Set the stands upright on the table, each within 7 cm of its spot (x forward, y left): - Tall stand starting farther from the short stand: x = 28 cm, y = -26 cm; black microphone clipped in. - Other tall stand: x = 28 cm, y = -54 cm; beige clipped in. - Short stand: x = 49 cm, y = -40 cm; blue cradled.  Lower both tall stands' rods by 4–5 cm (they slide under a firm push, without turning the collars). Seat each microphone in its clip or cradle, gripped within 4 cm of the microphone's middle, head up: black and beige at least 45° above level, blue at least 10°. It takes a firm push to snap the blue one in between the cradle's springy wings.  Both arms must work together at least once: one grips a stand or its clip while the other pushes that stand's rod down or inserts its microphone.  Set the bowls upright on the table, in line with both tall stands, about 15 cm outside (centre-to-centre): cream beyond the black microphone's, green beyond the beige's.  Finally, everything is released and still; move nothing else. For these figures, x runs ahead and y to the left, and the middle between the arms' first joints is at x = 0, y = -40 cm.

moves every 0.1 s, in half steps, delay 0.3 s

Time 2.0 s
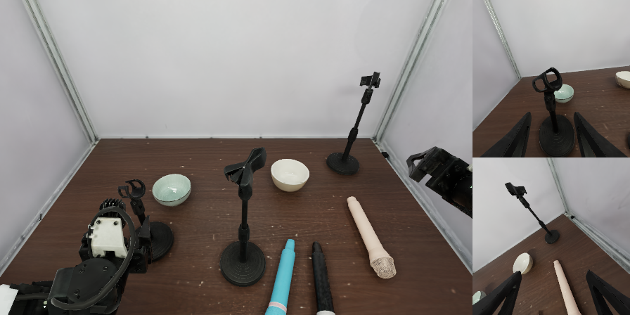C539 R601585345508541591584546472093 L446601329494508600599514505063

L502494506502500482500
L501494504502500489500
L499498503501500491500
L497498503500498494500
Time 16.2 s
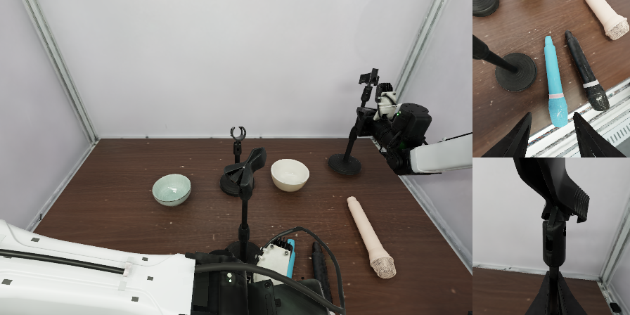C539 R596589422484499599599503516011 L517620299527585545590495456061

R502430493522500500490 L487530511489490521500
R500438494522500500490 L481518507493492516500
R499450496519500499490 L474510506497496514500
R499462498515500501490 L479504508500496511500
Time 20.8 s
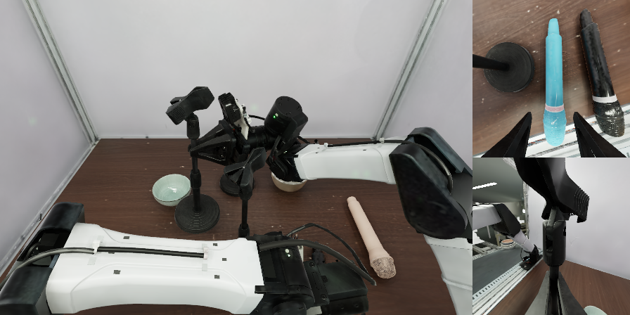C539 R476571343413487453454494588011 L520628303510593536594504466061

R480596499483500485490
R486580508483504485490
R486574508483504485490
R487568509480506482490
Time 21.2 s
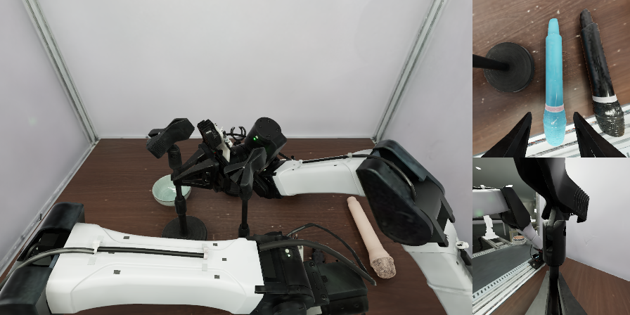C539 R470580334419488443443494582011 L520628303510593536594504466061

R485570510479506480490
R483570511477506479490
R483570511477506479490
R483570511477506479490
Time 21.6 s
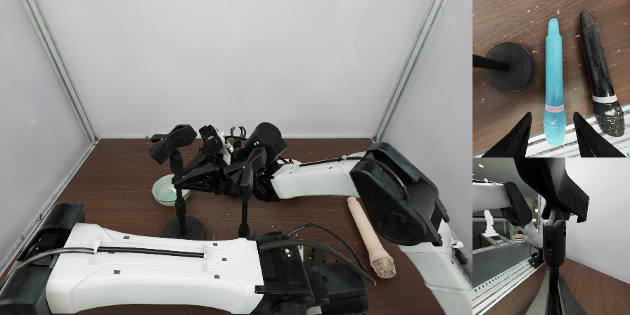C539 R470581334420488442442490581011 L520628303510593536594504466061

R483568511477506479490
R485566510477506479490
R487554509480506482490
R488532509484506487490
R490508506491504493490
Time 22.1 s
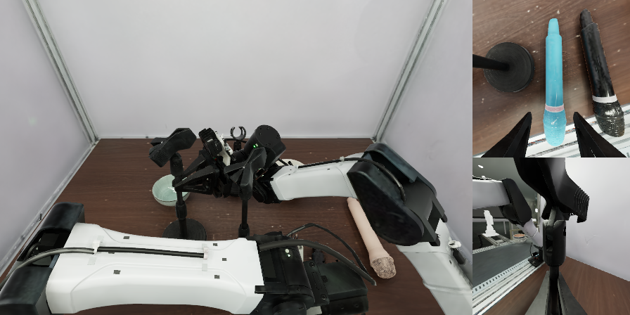C539 R470584334419488442442493581011 L520628303510593536594504466061

R495500504494502496490
hold
hold
hold
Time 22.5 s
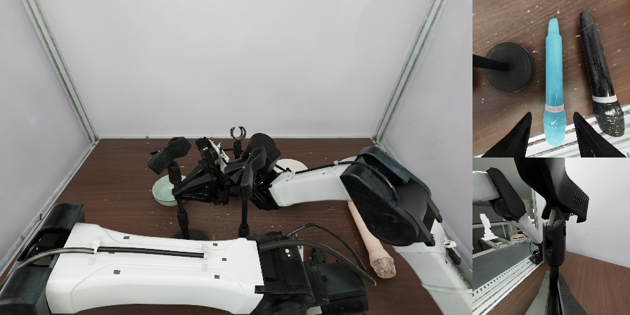C539 R469590335417489445445502583011 L520628303510593536594504466061

hold
R501500497499498496539 L504512505
R501500497499498496539 L508524510502498499500
R501500497499498498534 L512544515
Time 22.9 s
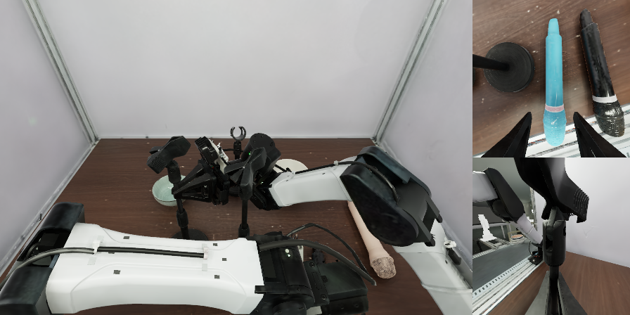C539 R468590336417489446445502584011 L520628303510593536594504466061

R504496499 L512564521
R506494498 L507576523
R506494498 L497588525501498508500
R517494506 L491578521502498510500
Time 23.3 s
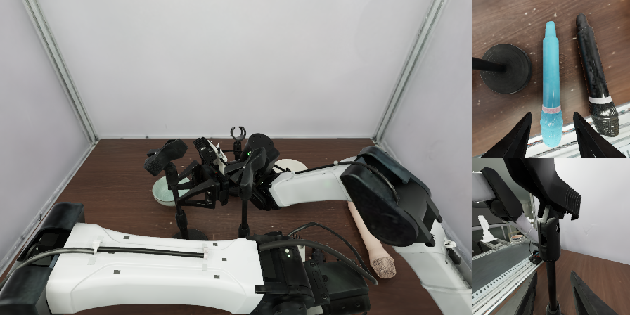C539 R468590336416489446445505584048 L523628303513592537594501466061

R529494514 L491562516501500508500
R550494530500498500500 L494546511500500506495
R567498541499500498500 L491540510501502508495
R575502555489504494506 L487538509502500510493
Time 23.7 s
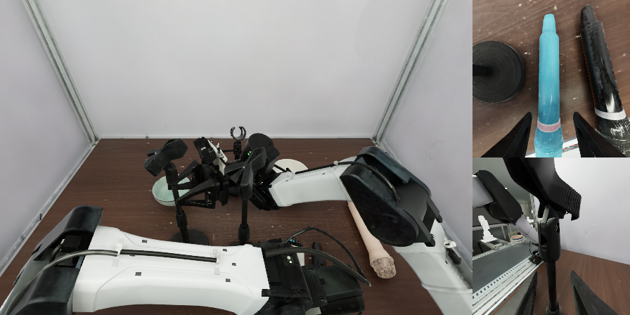C539 R468590336417489446445505584048 L524635305513592537594500467061

R575508557480506488506 L485538510500500511500
R561512552467508481510 L484540508500502511494
R547514544456510476506 L484540508500502511500
R543512539446514472510 L484536508500502511494
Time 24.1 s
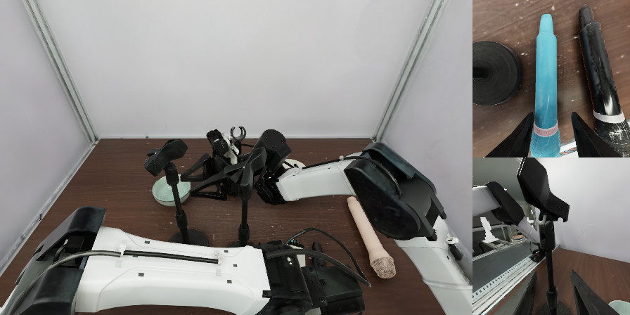C539 R475589342416489448447507584052 L525635305514592537594499467055

R544508541441516469506 L490524506501500508500
R551502544434520468511 L497508503501500504460
R555498547432522468507 L500496500502500499460
R562494549428524468511 L502492499502500499465
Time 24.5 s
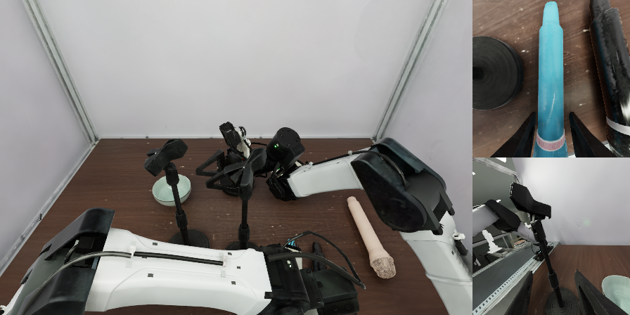C539 R482590348412489453452528583063 L523640306510592537594503467049

R566492549428524468506 L502492499502500499465
R568488555426522469510 L502492499502500499465
R571488561424522469507 L500492500
R566494567422520470510 L502494499
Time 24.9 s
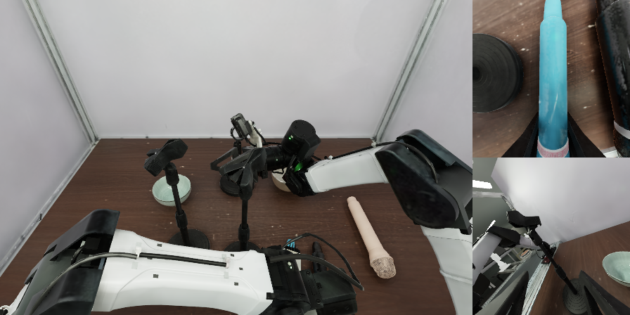C539 R489588353407490464465556575075 L523641307509592537594504467036

R565506567420520471506 L502494499
R557516570418518472507 L502476499
R553520570417516474500 L504458499
R545520573418516476500 L504440499
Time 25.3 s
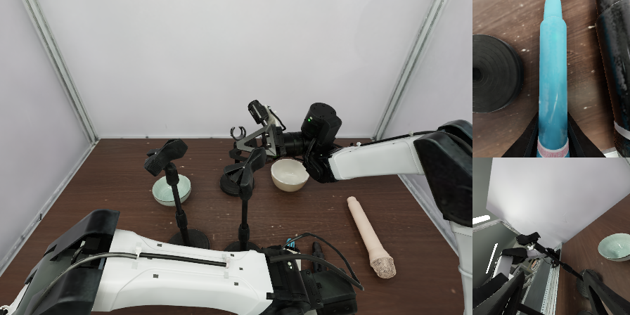C539 R499582361403492477480580557086 L522641307509592538594504467036

R541512574421514479500 L504424499
R537514574424514480500 L499424498
R537522574422514481500 L493422498
R533536573420514482500 L493438498
